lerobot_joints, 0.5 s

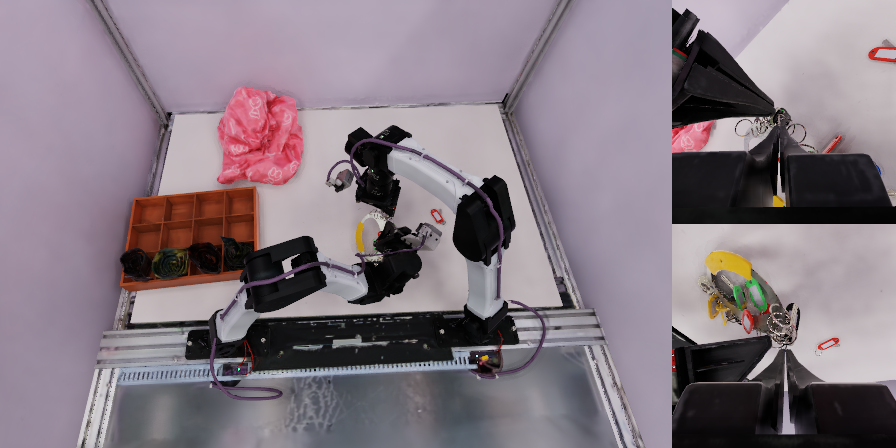R joints 37 115 102 -78 0 -33, 290 -108 114, -2 0 -100, 94 -33 -2, 4. L joints -76 120 62 43 -60 23, 261 -112 96, 96 -26 -14, -29 -76 -58, 2. Camera -177 47 947, 47 -2 -89, -5 -100 0
{"right_j1.pos": 37.1, "right_j2.pos": 115.2, "right_j3.pos": 101.9, "right_j4.pos": -77.9, "right_j5.pos": -0.4, "right_j6.pos": -33.1, "right_grip.pos": 4, "left_j1.pos": -76.0, "left_j2.pos": 120.4, "left_j3.pos": 62.1, "left_j4.pos": 42.7, "left_j5.pos": -60.0, "left_j6.pos": 22.6, "left_grip.pos": 2}

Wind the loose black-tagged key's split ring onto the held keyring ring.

{"right_j1.pos": 38.7, "right_j2.pos": 121.3, "right_j3.pos": 109.0, "right_j4.pos": -85.6, "right_j5.pos": 3.9, "right_j6.pos": -30.7, "right_grip.pos": 0, "left_j1.pos": -76.6, "left_j2.pos": 122.1, "left_j3.pos": 63.3, "left_j4.pos": 44.8, "left_j5.pos": -61.7, "left_j6.pos": 29.4, "left_grip.pos": 0}
